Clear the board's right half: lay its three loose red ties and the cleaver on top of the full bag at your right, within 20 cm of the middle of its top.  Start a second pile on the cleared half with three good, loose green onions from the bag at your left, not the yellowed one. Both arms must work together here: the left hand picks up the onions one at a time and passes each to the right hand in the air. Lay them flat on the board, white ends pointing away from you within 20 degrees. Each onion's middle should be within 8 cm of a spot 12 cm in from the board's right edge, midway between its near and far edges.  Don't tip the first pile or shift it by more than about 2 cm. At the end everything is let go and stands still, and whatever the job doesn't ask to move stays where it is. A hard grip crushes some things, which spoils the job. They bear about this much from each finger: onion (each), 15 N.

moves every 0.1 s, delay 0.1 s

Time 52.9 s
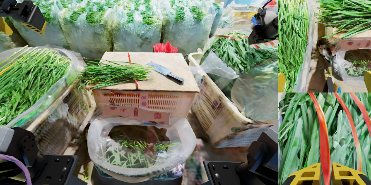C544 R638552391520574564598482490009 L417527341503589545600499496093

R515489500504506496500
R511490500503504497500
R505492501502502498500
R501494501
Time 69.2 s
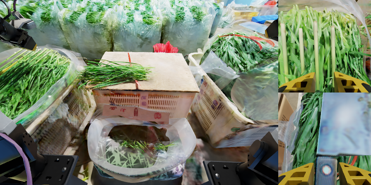C544 R639537375506575566599486507025 L376556380503587550597509479018

R539501493495510496490 L504505503
R539502493494510497490 L507510506
R545499494495511496490 L510513509
R535503493495509497490 L507507510
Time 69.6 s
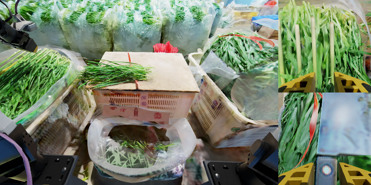C544 R651534374514574566598482499025 L377560379503588547598508479018

R531511491495510498490 L510509515
R527517493495509498490 L510511516
R524516497495508498490 L509511514
R522520498496507498490 L506510513
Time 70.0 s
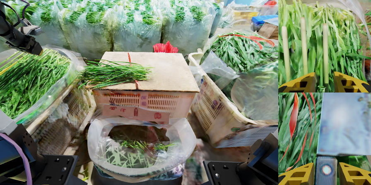C544 R657535372518575563598481494025 L380564381504588547597508478018

R519521499497506498490 L502508513503499501500
R516521500498505498490 L501508511
R515517501498504497490 L502507510
R514511502500504496490 L502508509
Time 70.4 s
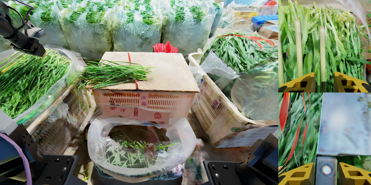C544 R659541371517578560598484493025 L380566383502587548597509479018

R514508502501504495490 L502509509
R513511502500504496490 L502510509
R512508500500504496490 L502512508
R512503501502504494490 L502512508
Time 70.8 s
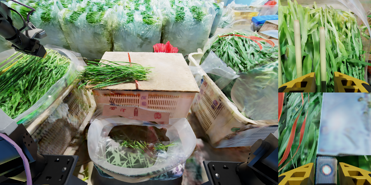C544 R659545371516579560599484493025 L380567383502587549597509480018

R512502501502504494490 L502511508
R510498499501504495490 L502510508
R510494499501504495490 L502509508
R510494499501504495490 L503509507
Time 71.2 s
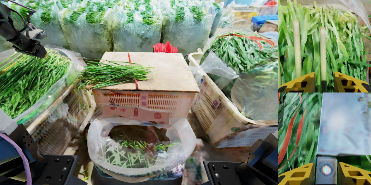C544 R660547372517578560598484493026 L380567383502587550597510480018

R509494499501504495490 L503509507
R510494499501504495490 L503509507
R508494499501503496490 L502509506
R506495498501503497490 L502509504
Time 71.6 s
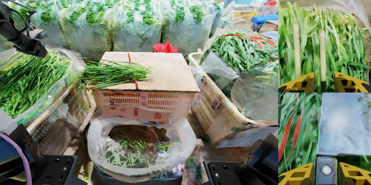C544 R661546372520578560598482492026 L380567385501586551597510480018

R504496498501502498490 L501509502
R502496498 L501509502
R501496499 L502509501
R500497499 L501509501
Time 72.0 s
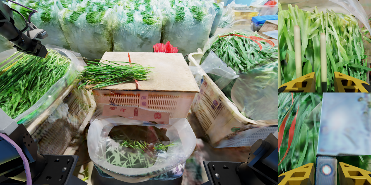C544 R662546372522577560598480490025 L380567385501586551597510480018

R500497499 L501509501
R499497500 L501509500
R498498500 L502509500
R498498501 L502509500
